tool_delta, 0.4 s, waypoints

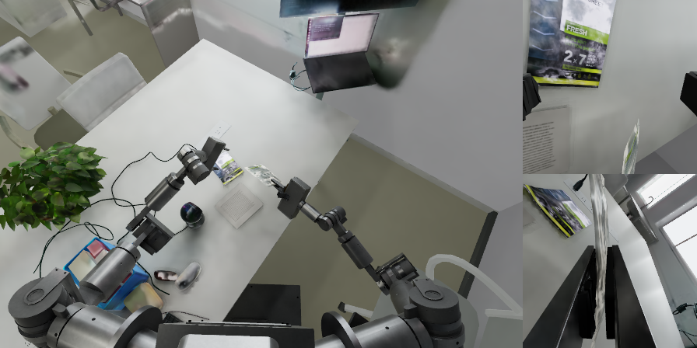R 61 1197 553, -68 18 71, 34 -78 53, 5. L -175 1158 651, 31 85 42, 50 -52 69, 96. Camera 1321, 1 90 44, 100 -1 0

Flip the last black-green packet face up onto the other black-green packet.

R535495571498498597496 L529477476531501497501
